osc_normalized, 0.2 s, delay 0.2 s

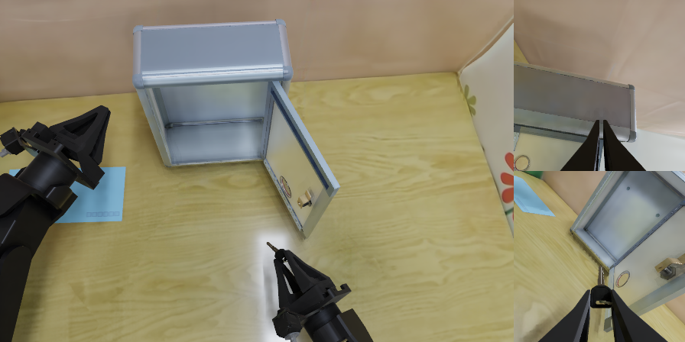R 418 -186 104, 88 45 -15, 44 -66 61, 20. L 617 72 222, 84 -53 -3, 15 18 97, 4. Camera 308 -105 764, 37 -6 -93, -6 -100 5

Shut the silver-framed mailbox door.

[0.134, 0.066, -0.063, 0.067, 0.132, -0.087, 0.70, -0.001, 0.004, -0.004, 0.000, -0.006, 0.007, 0.99]
